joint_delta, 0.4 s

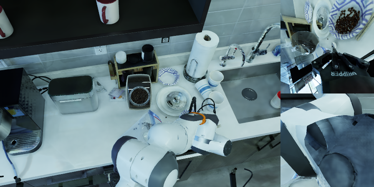R joints -123 -20 96 -141 84 115 134, 499 -80 87, 46 56 -69, -45 -51 -73, 3. Camera -53 21 1251, 53 11 -84, 21 -98 0

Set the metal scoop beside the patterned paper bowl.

R489509520503511520486497
